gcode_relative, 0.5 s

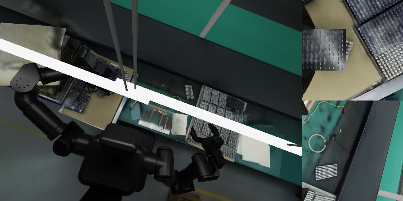R 269 -443 286, 75 31 -58, 41 -91 3, 108. L 359 244 102, 0 0 -100, -59 -81 1, 68. Camera 131 -57 1177, 22 -5 -97, 24 -96 11

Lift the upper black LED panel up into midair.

T1 G91 G1 X8.2 Y0.8 Z-0.7 A-1.3 B-0.5 C0.9 S107.8
T2 G91 G1 X0.4 Y1.2 Z0.2 A0.2 B0.3 C0.3 S52.2
